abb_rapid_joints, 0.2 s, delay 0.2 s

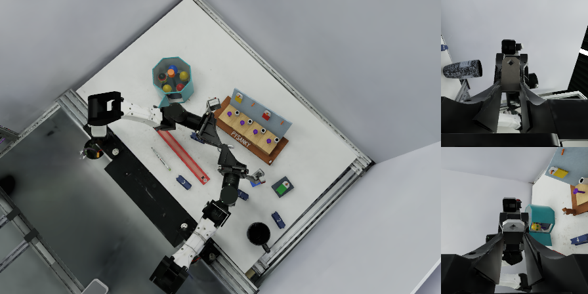R joints 8 57 31 22 -26 79, 313 -148 281, 82 58 -5, 6 -17 -98, 29. L joints -40 108 58 62 28 -97, 313 -108 275, 35 -92 17, -5 17 98, 29. Camera 116 -321 1487, 15 16 -98, 72 -70 0
T_ROB_R: MoveAbsJ [8.5,57.0,31.4,22.1,-26.2,79.2], vmax, fine, tool0;
T_ROB_R: g_MoveTo 29.0;
T_ROB_L: MoveAbsJ [-40.3,108.2,58.0,61.8,28.0,-96.5], vmax, fine, tool0;
T_ROB_L: g_MoveTo 29.4;

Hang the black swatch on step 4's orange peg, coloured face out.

T_ROB_R: MoveAbsJ [8.5,56.8,31.3,21.8,-26.2,79.6], vmax, fine, tool0;
T_ROB_R: g_MoveTo 0.0;
T_ROB_L: MoveAbsJ [-40.3,108.2,57.9,61.8,28.0,-96.5], vmax, fine, tool0;
T_ROB_L: g_MoveTo 48.9;
